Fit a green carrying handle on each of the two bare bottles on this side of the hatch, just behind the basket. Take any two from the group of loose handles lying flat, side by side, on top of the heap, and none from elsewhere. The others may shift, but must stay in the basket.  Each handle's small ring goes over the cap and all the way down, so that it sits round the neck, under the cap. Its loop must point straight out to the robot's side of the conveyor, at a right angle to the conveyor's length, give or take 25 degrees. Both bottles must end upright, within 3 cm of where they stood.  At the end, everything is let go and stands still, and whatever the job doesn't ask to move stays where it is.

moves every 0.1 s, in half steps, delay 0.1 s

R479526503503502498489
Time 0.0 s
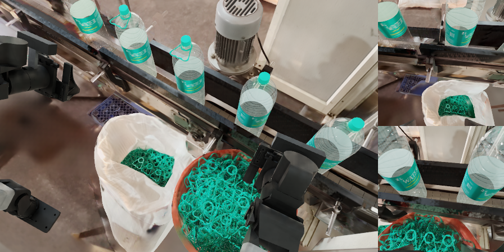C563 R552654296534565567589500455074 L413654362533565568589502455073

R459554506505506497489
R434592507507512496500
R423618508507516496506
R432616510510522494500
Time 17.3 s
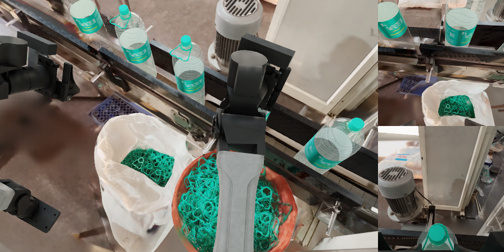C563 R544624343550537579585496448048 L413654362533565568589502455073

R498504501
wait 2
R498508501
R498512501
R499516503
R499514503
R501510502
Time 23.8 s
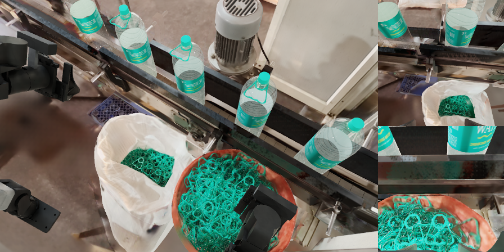C563 R553687284547554569582501443063 L413654362533565568589502455073

R530520535
R529512536
R526508536508500498500
R522506529510500497500
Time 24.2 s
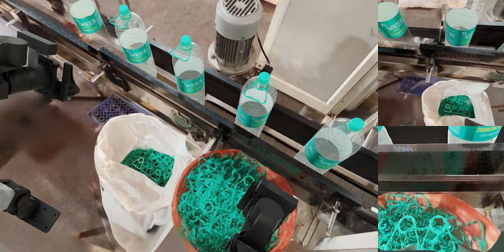C563 R555693287546558567582500443063 L413654362533565568589502455073

R518508522507500496500
R510510513
R506516506
R504518502
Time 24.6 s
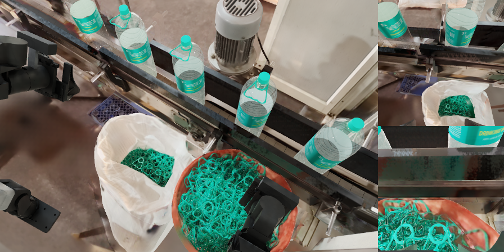C563 R557694290547555569583501444063 L413654362533565568589502455073

R504520502
R500520500497500502500
R498520497495500503500
R498518497496500505500
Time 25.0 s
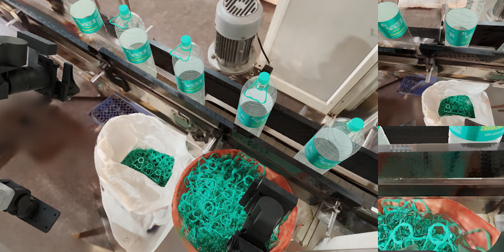C563 R558696291547554570583501444063 L413654362533565568589502455073

R500518496496500505500
R498518497496500505500
R497518495495500503500
R497518495493500504500
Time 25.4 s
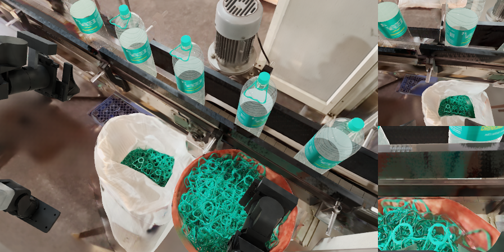C563 R558696291547554570583501444063 L413654362533565568589502455073

R497516495493500504500
R497516495493500504500
R497514495495500503500
R497514495495500503500
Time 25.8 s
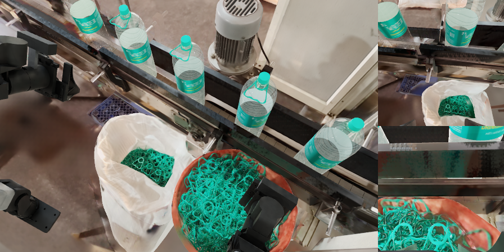C563 R558697291547554570583501444063 L413654362533565568589502455073

R496512493495500503500
R496512493495500503500
R496512493495500503500
R496512493495500503500
R496512493495500503500
R496512493495500503500
R496512493495500503500
R496512493495500503500
R496512493495500503500
R496512493495500503495
R496512493495500503495
R496512493495500503489
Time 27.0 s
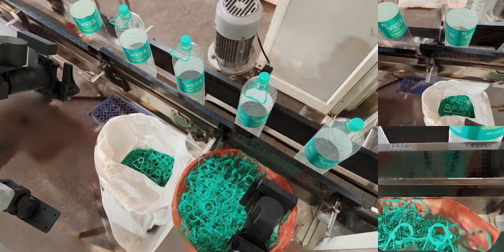C563 R558696291547553570583501444055 L413654362533565568589502455073

R494516490493500504489
R494514490493500504495
R494516490492502507489
R494514490494502506495
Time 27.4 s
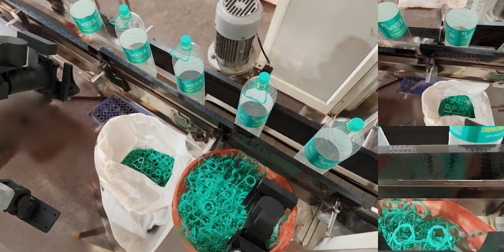C563 R558696292547553570583501444047 L413654362533565568589502455073

R494514490494502506495
R494512490493502504489
R494512490493502504495
R494512490495502503495
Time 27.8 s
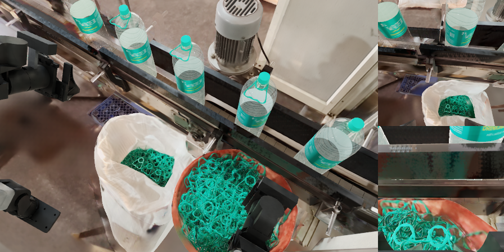C563 R558697291547554570583501444046 L413654362533565568589502455073

R497512490495502503495
R497512490495500503505
R495510491
R496508493
R496508493
R496508493
R496508493
R496508493
R496508493
R496508493
R496508493
R496508493
R496508493
R499488494
R499468494
R505430497498500501500
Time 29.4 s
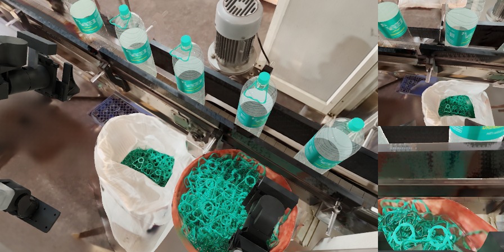C563 R558696290546556569583501444046 L413654362533565568589502455073

R513398502502500496500
R530354515513502490500
R546314531525502480500
R563284544536500474500
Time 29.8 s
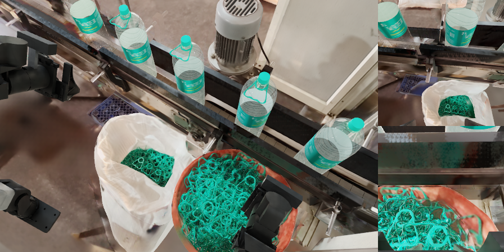C563 R556692285542568560582500442046 L413654362533565568589502455073

R571272549540498469500
R573272545539496468500
R571276541539496468500
R570280542538494466500
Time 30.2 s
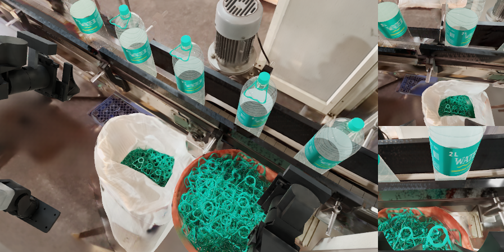C563 R563669285546564562580500440046 L413654362533565568589502455073

R571284544536494467500
R568286548533494466500
R565284550535494465500
R557292552535494465500
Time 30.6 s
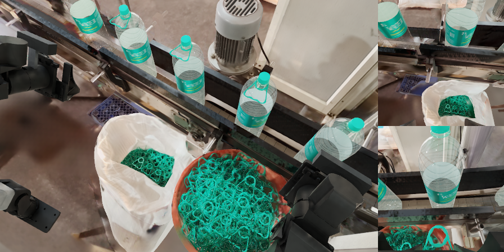C563 R571645288549559564579500439046 L413654362533565568589502455073

R551302551535496465500
R544322551532496467500
R540336551532496467500
R535356547530496468500
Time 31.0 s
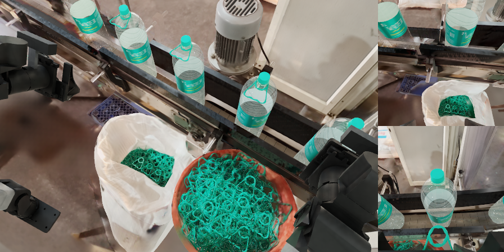C563 R575631292550556566580500439046 L413654362533565568589502455073

R528366544528496469500
R526380536528498469500
R524390532530498468500
R524398528530498468500
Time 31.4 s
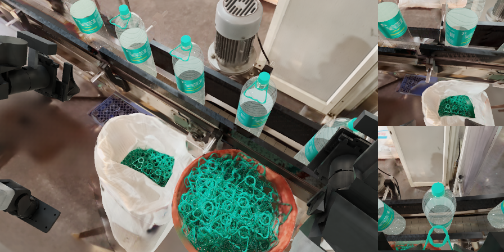C563 R576626294549557566580500440046 L413654362533565568589502455073

R526396529532498467500
R527394530533498466500
R528392532535498465500
R528396532533498466500
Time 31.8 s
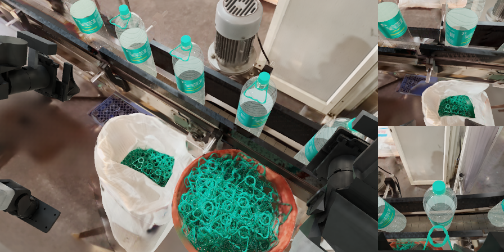C563 R576625294549557566580500440046 L413654362533565568589502455073

R528406532533500469500
R524418528529500474500
R522432524524500478500
R518446519519500482500
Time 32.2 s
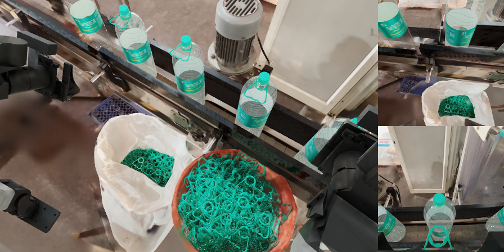C563 R577619296552549570581498441046 L413654362533565568589502455073

R516458516517500485500
R513470513512500488500
R511482510508500493500
R507494508
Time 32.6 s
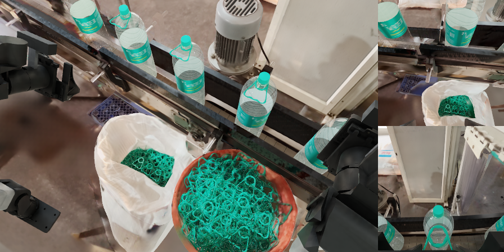C563 R579613297555540573581497441046 L413654362533565568589502455073

R505502504
R503506501
R501508502
R501508502
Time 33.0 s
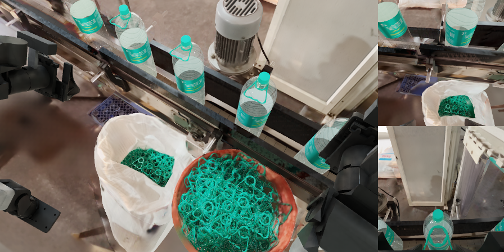C563 R579612298556539573580497441046 L413654362533565568589502455073

R501508502
R503508501
R501508502
R501508502
R501508502
R500506500
R499504498
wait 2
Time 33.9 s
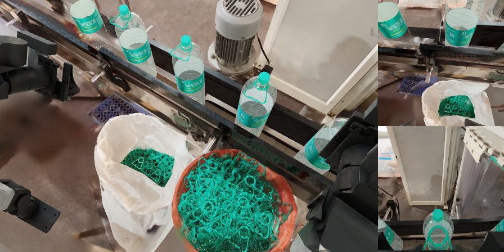C563 R580613298555540573580497441046 L413654362533565568589502455073

hold
hold
hold
hold
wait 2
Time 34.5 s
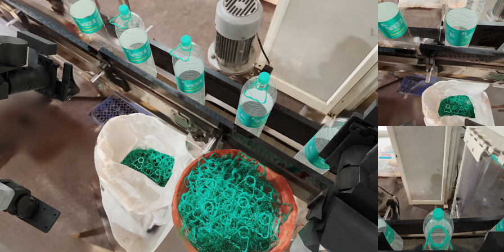C563 R579613298555540573581497441046 L413654362533565568589502455073

hold
R512500516
R521502532
R532506546
R536510553
R526506540
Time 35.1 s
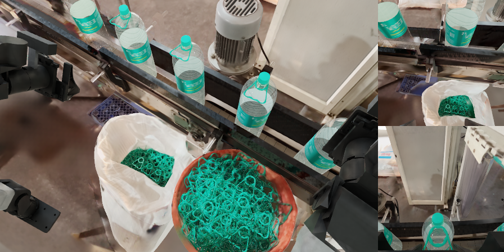C563 R583614302555541573581497441046 L413654362533565568589502455073

R523496535
R521488532507502496500
R519482528507502496500
R519492528507502496500
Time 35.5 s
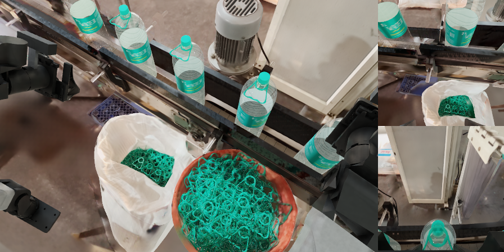C563 R586616307554543572581497441046 L413654362533565568589502455073

R518498526
R516500523
R514504520
R512506516
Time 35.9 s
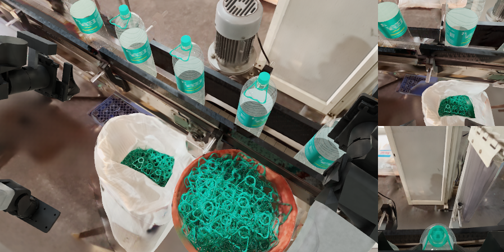C563 R588616309555542572581497441046 L413654362533565568589502455073

R508506514
R506514510
R504512507
R503504505
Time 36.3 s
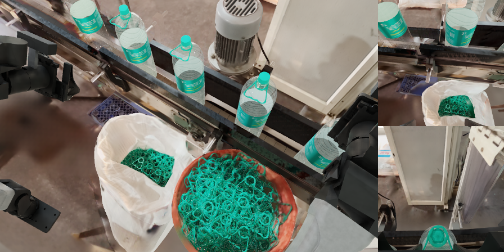C563 R589619310555542572581497441046 L413654362533565568589502455073

R500492504507500496500
R499488503507500496500
R498486501505500497500
R497486499505500497500
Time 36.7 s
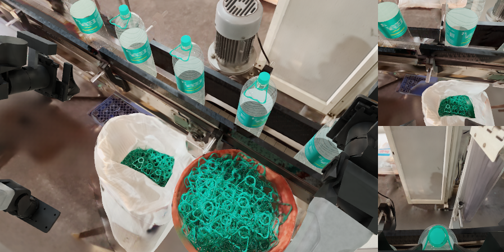C563 R589620311554543572581497441046 L413654362533565568589502455073

R497486499505500497500
R497486499505500497500
R497486499505500497500
R497488499
R498494501
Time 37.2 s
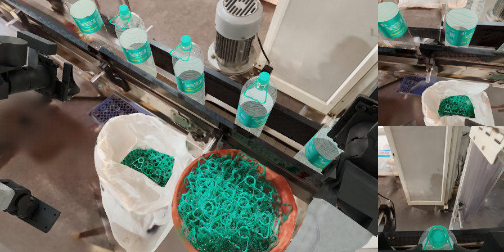C563 R589619311555541573581497441046 L413654362533565568589502455073

hold
R499506503
R498506501
R500504500
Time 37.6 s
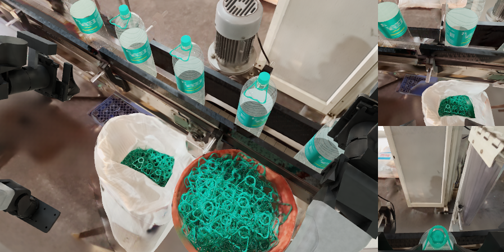C563 R589618311555540573581496441046 L413654362533565568589502455073

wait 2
R500508500
R501512502
R501516502
R500512500
R500506500
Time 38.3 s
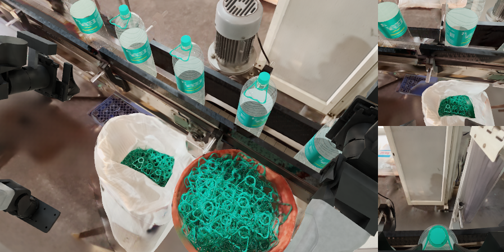C563 R589621311555542573581497441046 L413654362533565568589502455073

R500500500
R500492500505502497500
R500490500505502497500
R500488500
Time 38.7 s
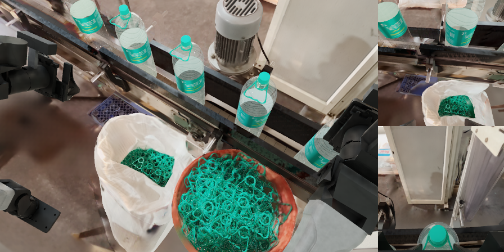C563 R589623311555542573581497441046 L413654362533565568589502455073

R502490499
R502490499
R501492497
R501492497
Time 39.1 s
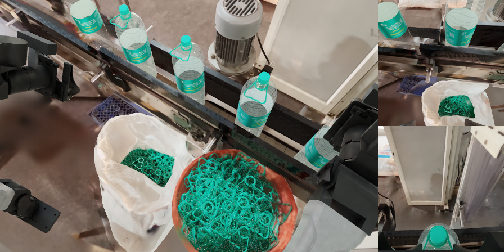C563 R589623311555541573581497441046 L413654362533565568589502455073

R501494497
hold
hold
hold
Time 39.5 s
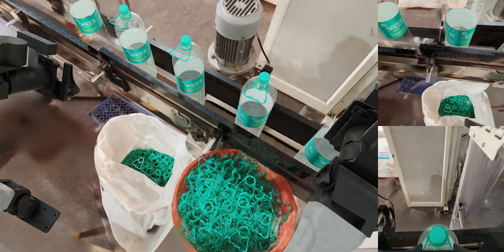C563 R589622311556540573580497440046 L413654362533565568589502455073

hold
R501506502
R501510502
R501516502
R500520500
R500512500
R501508502
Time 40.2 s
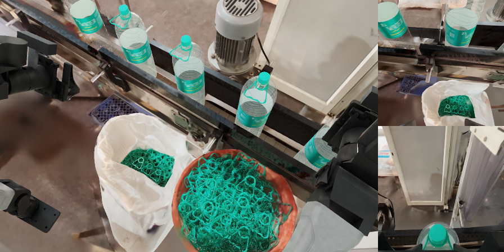C563 R589626311555541572580497440046 L413654362533565568589502455073

R501506502
R501504502
R500508500
R503508501
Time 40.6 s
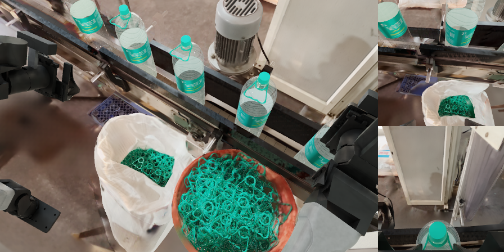C563 R589627311555541573580497440046 L413654362533565568589502455073

R503508501
R501504502
R501504502
R503504501
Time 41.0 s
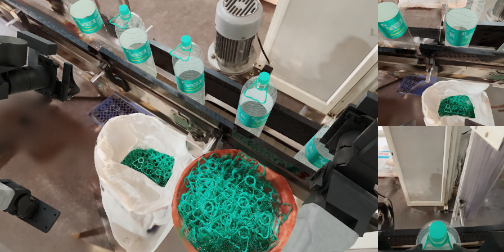C563 R589627311556540573580497440046 L413654362533565568589502455073

R503504501
R501504502
R500504500
R500504500
R500504500
R500504500
R500504500
R500504500
R500504500
R500504500498498501523
R500504500498498501523
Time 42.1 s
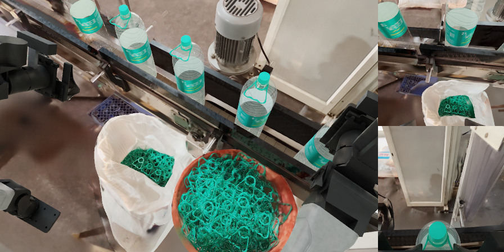C563 R589627311556540573580497440052 L413654362533565568589502455073

R500504500498498501516
R500504500
hold
R498504501
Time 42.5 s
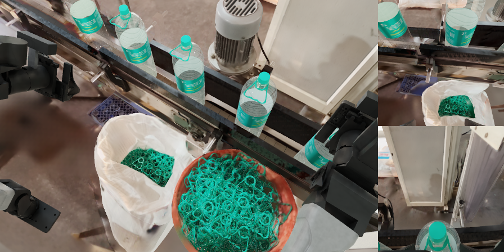C563 R589627311556540573580497440069 L413654362533565568589502455073

R498504501
R486492485
R475480466
R457474444
R446468432
R446468430
R459474443
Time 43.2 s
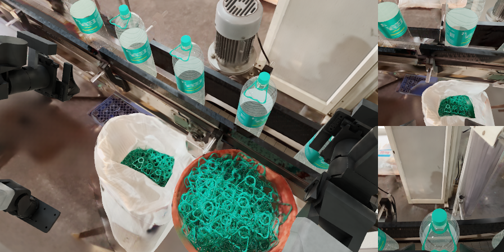C563 R584625304555541573580497441069 L413654362533565568589502455073

R471490455
R478502464
R481508467
R483502471
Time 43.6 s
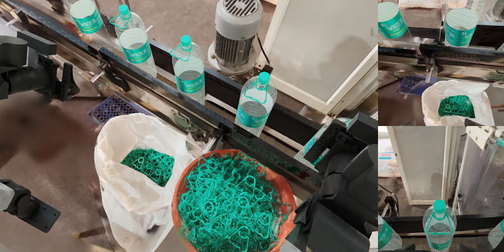C563 R579622298555539573580497441069 L413654362533565568589502455073

R484496473
R485492474
R485494474
R486496476
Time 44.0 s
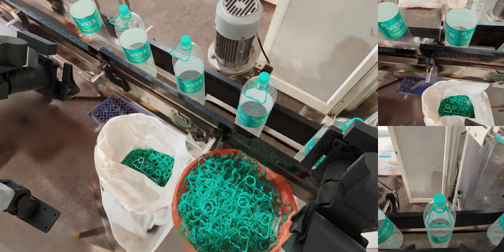C563 R577622295555540573580497441069 L413654362533565568589502455073

R488498479
R492496484
R496496489
R497498490
